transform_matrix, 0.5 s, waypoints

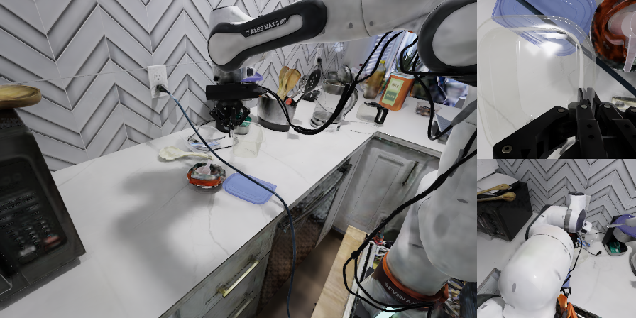R 572 -35 160, -11 -5 -99, 79 60 -11, 5. Camera 163 511 504, 47 -69 -55, -80 -60 7
matrix: -0.599 0.794 -0.106 0.572 0.801 0.597 -0.049 -0.035 0.025 -0.115 -0.993 0.160; gripper: 0.005

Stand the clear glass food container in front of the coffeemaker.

matrix: -0.754 0.648 -0.106 0.590 0.657 0.745 -0.113 -0.242 0.006 -0.155 -0.988 0.111; gripper: 0.000
